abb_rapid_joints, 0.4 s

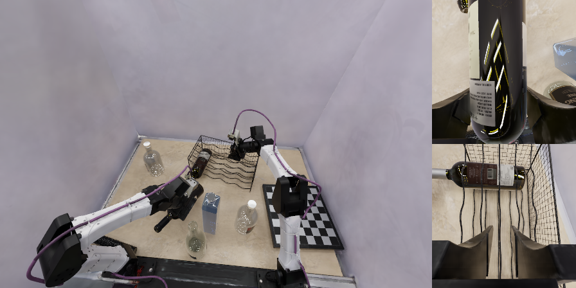R joints 12 129 118 -39 -46 -47, 517 -78 172, 26 81 -52, 96 -26 8, 31. L joints -40 75 51 -40 -10 -9, 225 144 106, 43 -15 -89, -47 -88 -8, 74. Camera -94 -27 873, 70 3 -72, 8 -100 3
T_ROB_R: MoveAbsJ [12.5,128.6,118.0,-38.6,-46.4,-46.8], vmax, fine, tool0;
T_ROB_R: g_MoveTo 30.6;
T_ROB_L: MoveAbsJ [-40.3,75.0,51.0,-40.3,-9.8,-9.3], vmax, fine, tool0;
T_ROB_L: g_MoveTo 73.9;

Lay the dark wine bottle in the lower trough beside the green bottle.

T_ROB_R: MoveAbsJ [12.4,131.1,116.7,-37.2,-47.4,-46.5], vmax, fine, tool0;
T_ROB_R: g_MoveTo 29.8;
T_ROB_L: g_MoveTo 33.0;
